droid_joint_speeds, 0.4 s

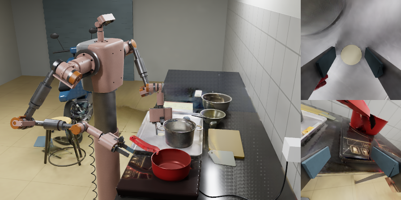R joints 61 -70 -81 -120 10 24 -6, 372 -427 82, 93 -3 -36, 8 -95 29, 78. L joints -117 -104 155 -86 -17 95 -11, 419 -27 21, 12 -21 -97, -87 -50 0, 56. Camera 944 -1677 874, -32 88 -34, 94 34 0

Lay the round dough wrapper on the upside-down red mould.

[0.00, 0.00, 0.00, 0.00, 0.00, 0.00, 0.00, 0.01, 0.01, -0.01, 0.01, 0.01, 0.01, -0.01, 0.00, 0.28]
